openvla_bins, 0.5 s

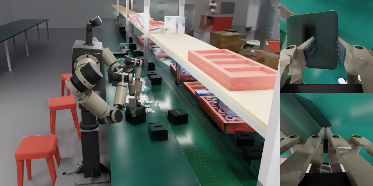R -41 148 1832, 4 77 64, -11 64 -76, 0. L -46 92 1929, -15 99 -6, -60 -4 80, 38. Camera 858, 0 -94 -34

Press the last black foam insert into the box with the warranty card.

128 129 128 128 128 128 1 128 128 128 128 128 128 0
